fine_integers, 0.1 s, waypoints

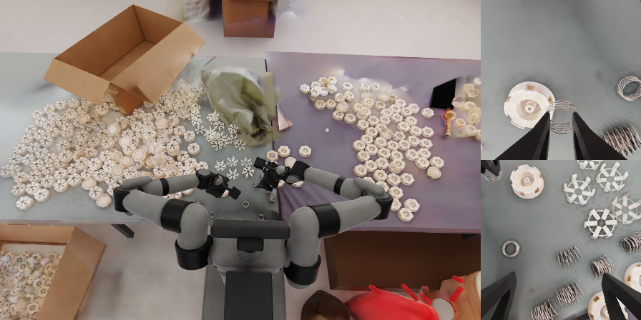R 384 -64 141, 19 54 -82, 94 -34 0, 77. L 335 126 72, -3 -8 -100, -88 48 -1, 20. Camera -188 19 1233, 52 1 -85, 3 -100 0
38432,-6366,14141,-22077,-15563,-6960,7650,33532,12579,7177,15710,-26365,796,1956

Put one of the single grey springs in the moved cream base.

38503,-6325,14178,-22115,-15700,-6911,7704,36599,12605,8186,18585,-24441,881,1288
